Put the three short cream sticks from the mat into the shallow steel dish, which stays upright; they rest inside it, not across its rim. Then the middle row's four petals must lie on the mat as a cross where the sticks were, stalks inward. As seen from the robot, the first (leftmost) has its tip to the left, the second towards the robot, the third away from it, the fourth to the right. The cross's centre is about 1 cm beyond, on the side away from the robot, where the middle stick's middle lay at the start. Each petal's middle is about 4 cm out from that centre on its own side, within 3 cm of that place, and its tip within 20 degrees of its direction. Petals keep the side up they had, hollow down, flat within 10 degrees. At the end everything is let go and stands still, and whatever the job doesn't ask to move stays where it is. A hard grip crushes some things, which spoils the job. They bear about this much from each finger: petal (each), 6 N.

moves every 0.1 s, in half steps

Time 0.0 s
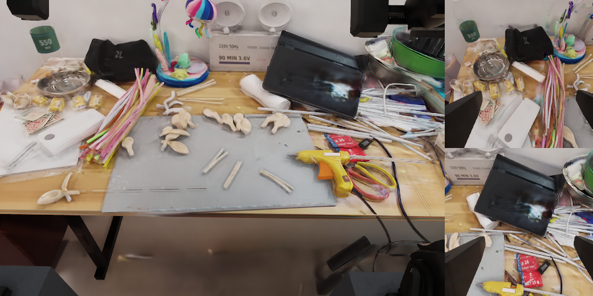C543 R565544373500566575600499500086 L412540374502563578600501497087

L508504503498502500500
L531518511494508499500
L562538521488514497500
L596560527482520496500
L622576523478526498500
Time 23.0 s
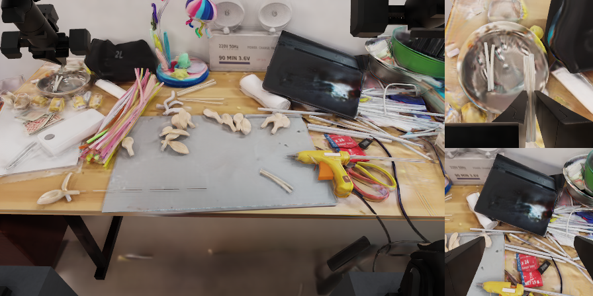C543 R565544373500566575600499500086 L391587423492587549599500516005

L425502502502492502500
L470500499
L496502500
hold
hold
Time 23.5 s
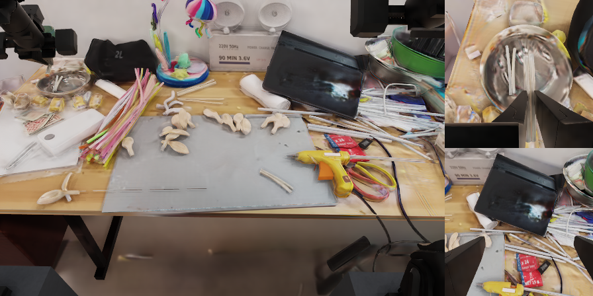C543 R565544373500566575600499500086 L384587424491586549598500518005

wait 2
L499510506
L499520512
L496526516
L496526516
L498522516
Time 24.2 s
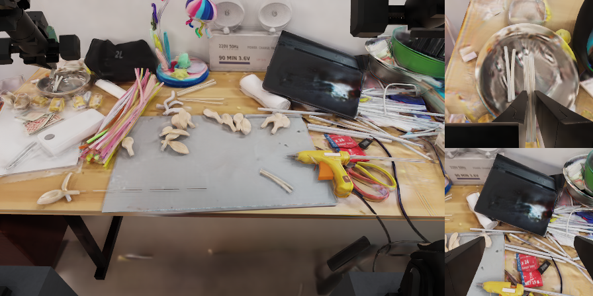C543 R565544373500566575600499500086 L384592426491587549598500518005

L498524516
L496526516
L496524518
L498524518
L496522516
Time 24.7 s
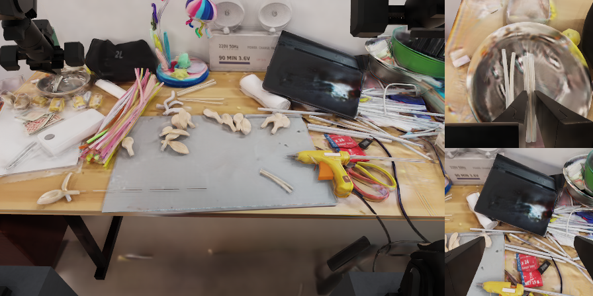C543 R565544373500566575600499500086 L383598430491587549598500518005

L496524514
L496524514
L496526516
L499520512
L497514510
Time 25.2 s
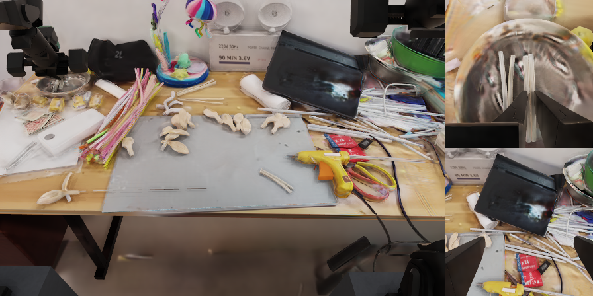C543 R565544373500566575600499500086 L383604433491587549598500518005

L497512508
L499510506
L500508504
L502502502500500500512
L502500502500500500512
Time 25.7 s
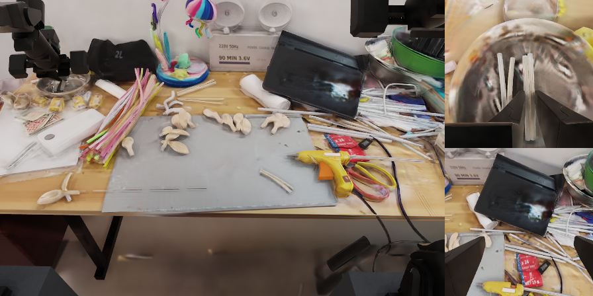C543 R565544373500566575600499500086 L382606434491587549598500518014

L500502500500500500507
hold
hold
hold
hold
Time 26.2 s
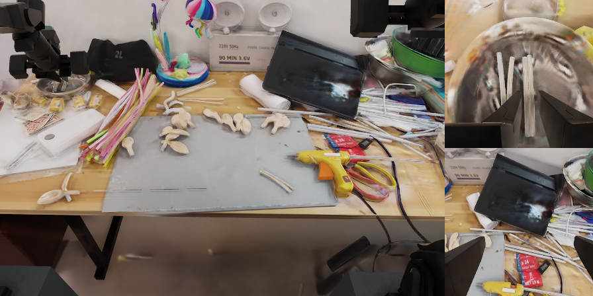C543 R565544373500566575600499500086 L383606434491587549598500518015

L504462482500500500513
L506428462500500500513
L509408455500500500506
L511410455
L511414453
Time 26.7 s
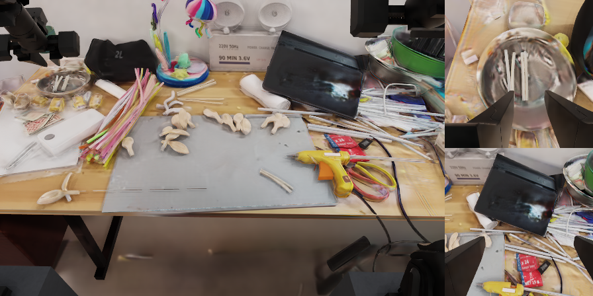C543 R565544373500566575600499500086 L384588426491587549598500518028

L509412453
L509412455
L509412455
L505448472
L501482490
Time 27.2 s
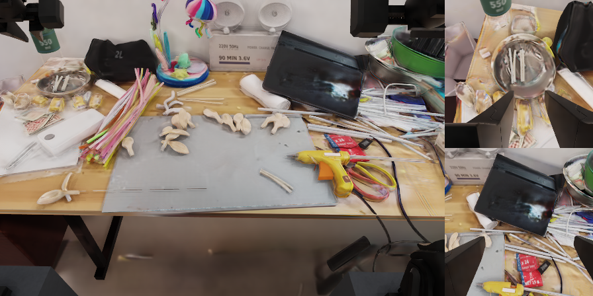C543 R565544373500566575600499500086 L386569417491586550598500518028

hold
hold
hold
hold
L510504503500504500500
L541510509498518502500
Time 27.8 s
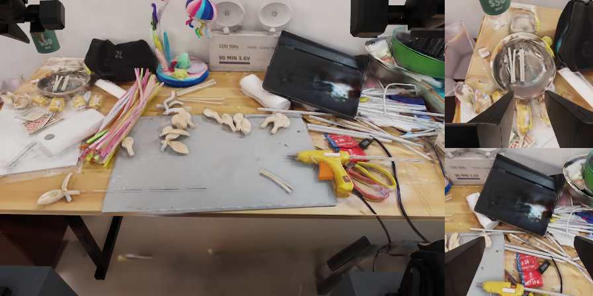C543 R565544373500566575600499500086 L387570417492587549599500516028

L583520511494534503500
L629526512491552505500
L664534506489568507500
L694540495491582509500
L718544477491592509500
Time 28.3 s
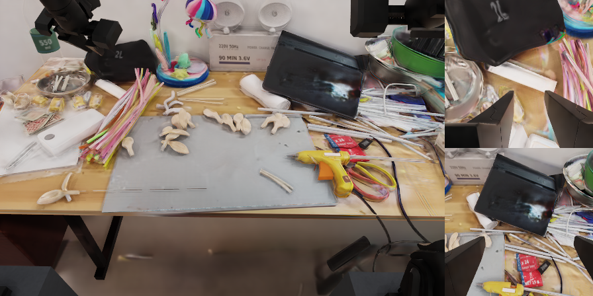C543 R565544373500566575600499500086 L425578418513590542592504462028

L732548455491598509500
L739548429493604509500
L738548403495608508500
L726548380498608504500
L710546360498606502500
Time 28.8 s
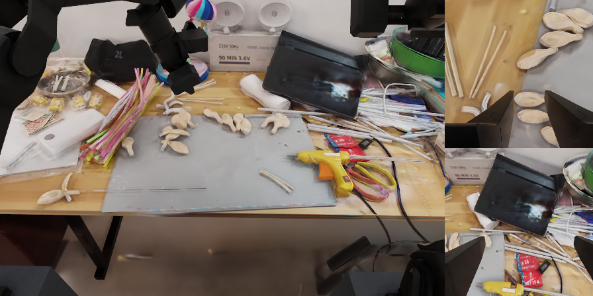C543 R565544373500566575600499500086 L478588398534593517534505406028

L688542347498602500500
L662538343500596500500
L633532348500586498500
L606528361498574496500
L577522384498560496500
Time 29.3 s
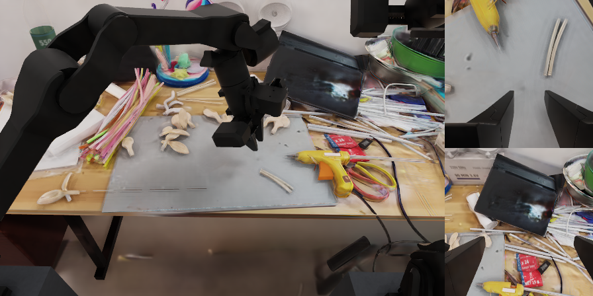C543 R565544373500566575600499500086 L518598357537592484453503412028

L554516411498544496500
L530508447500526498500
L510502481500510498500
hold
hold
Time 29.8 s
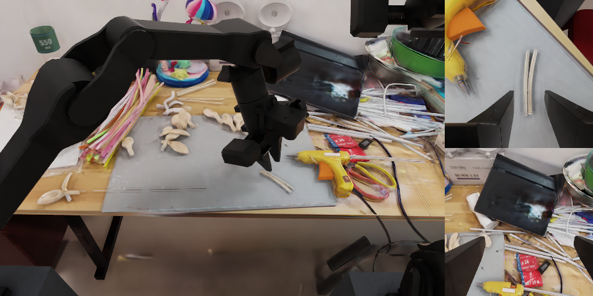C543 R565544373500566575600499500086 L523600348535591478439504421028

hold
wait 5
L504512496498500504500
L509524495
L511530493497500506500
L504520496
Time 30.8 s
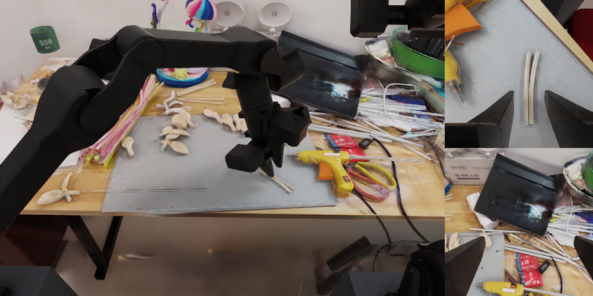C543 R565544373500566575600499500086 L524604347533591476439501421028

L506516497
L508518497
L506520497
L506518497
L504510498
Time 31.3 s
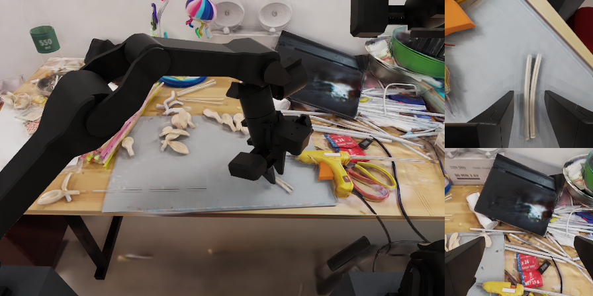C543 R565544373500566575600499500086 L526608346532592476439501421028

L502506498
L500504498500500500478
L500502500500500500478
L500502502500500500490
hold
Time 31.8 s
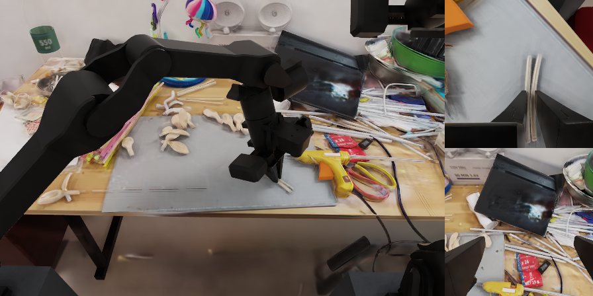C543 R565544373500566575600499500086 L526608346532592476439501421006

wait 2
L489468507502500496506
L476438516505500494500
L470418521505498490500
L470416519505500490500
L470420519505500490500
